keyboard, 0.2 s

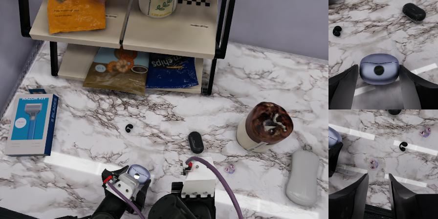R 63 630 49, 1 75 67, 100 -4 3, 32. L -68 726 116, 50 24 83, 86 -1 -51, 63. Camera 777, 0 92 39, 100 0 0

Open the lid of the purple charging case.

R> a9 r13 s2 q8 x32 L> d4 r25 s10 i2 e7 l2 x41
